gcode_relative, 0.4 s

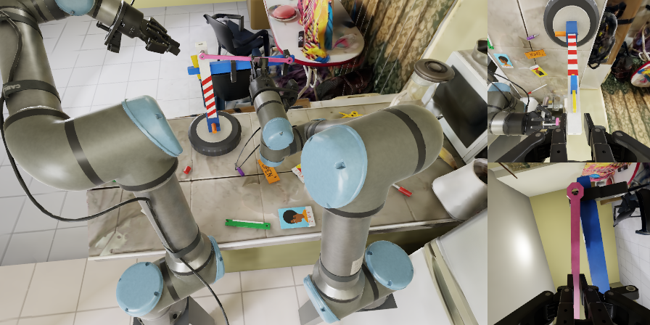R 597 -35 390, 100 8 0, -2 20 -98, 11. L 623 202 439, 6 -73 -68, 100 9 -1, 27. Camera -155 49 945, 56 -3 -83, -9 -100 -3

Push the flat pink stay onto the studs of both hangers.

T1 G91 G1 X5.7 Y0.6 Z0.1 A0.0 B0.0 C0.0 S0.0
T2 G91 G1 X0.0 Y0.0 Z0.0 A0.0 B0.0 C0.0 S26.2
